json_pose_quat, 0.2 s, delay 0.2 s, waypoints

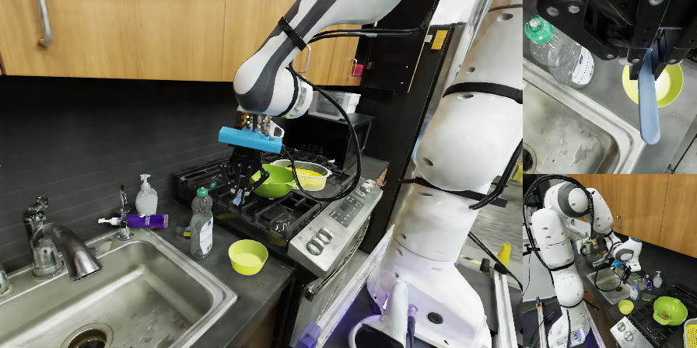R 399 107 367, -6 21 -98, -83 -56 -7, 14. Camera 12 539 687, 55 -74 -39, -77 -63 11
{"arm": {"position": [0.399, 0.107, 0.367], "rotation": [0.080, -0.879, 0.463, 0.074], "gripper": 0.014}}

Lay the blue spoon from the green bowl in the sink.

{"arm": {"position": [0.382, 0.163, 0.326], "rotation": [0.056, -0.946, 0.316, 0.034], "gripper": 0.000}}
